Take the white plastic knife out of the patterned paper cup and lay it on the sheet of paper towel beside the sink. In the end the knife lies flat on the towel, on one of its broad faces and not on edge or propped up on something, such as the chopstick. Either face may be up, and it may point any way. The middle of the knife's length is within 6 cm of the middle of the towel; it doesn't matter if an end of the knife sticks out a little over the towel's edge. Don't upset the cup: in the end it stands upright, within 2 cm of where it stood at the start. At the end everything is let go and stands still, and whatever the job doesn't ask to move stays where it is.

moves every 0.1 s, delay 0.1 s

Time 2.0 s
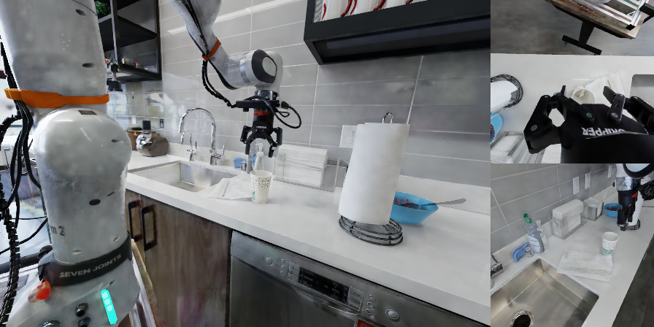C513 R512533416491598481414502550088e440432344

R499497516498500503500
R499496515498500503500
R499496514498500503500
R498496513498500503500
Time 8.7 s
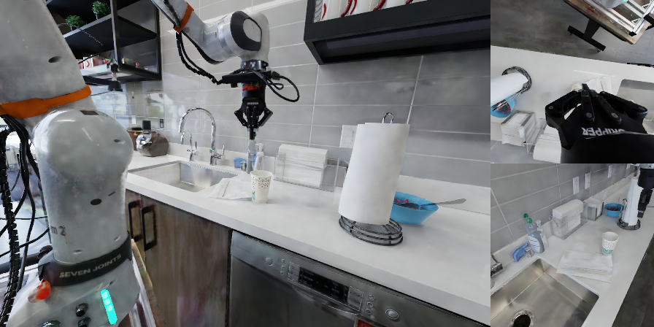C513 R506515408503600493409505541000e423431326

R514518522494502505529
R515520524493502505526
R517525528492503507540
R517525529492504507537
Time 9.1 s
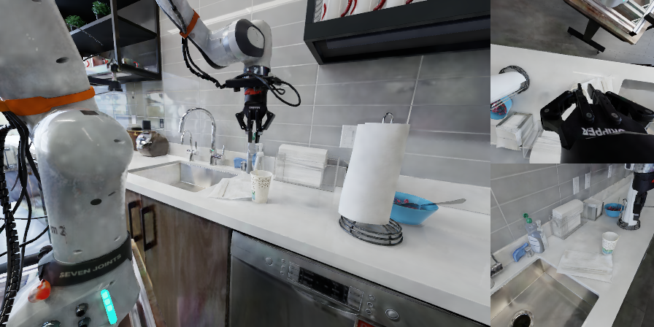C513 R507519411500599490409504540025e427431331

R516523528492505507528
R512515522493504506520
R510512519494504505540
R508509517495504505531
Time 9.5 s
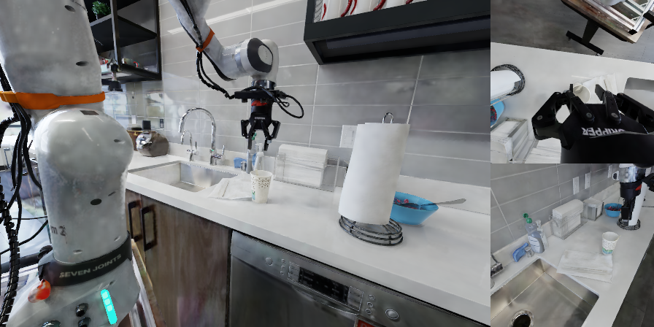C513 R511525417496599484409503541057e436431340

R506507516495504504529
R505507515496504504522
R504506514496504504513
R504506513496504504500
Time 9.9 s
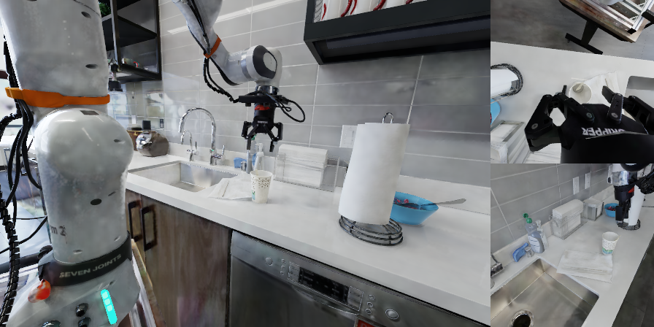C513 R513529420493598480409502542086e441432346

R504505512496504504500
R503506512496503504500
R503505511497503503500
R501503510498503503500
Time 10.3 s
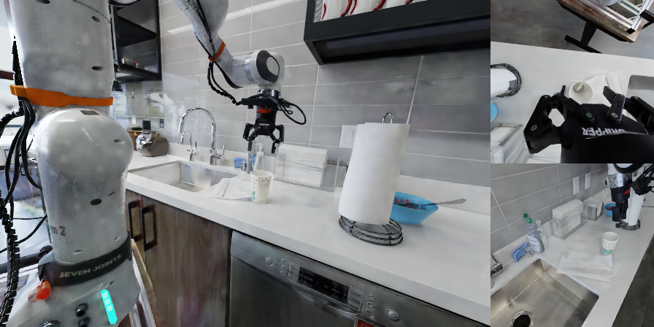C513 R514531422491597478410501543088e444433349

R500501508498503502500
R499499506498503502500
R498498506499503502500
R498498505499503502500
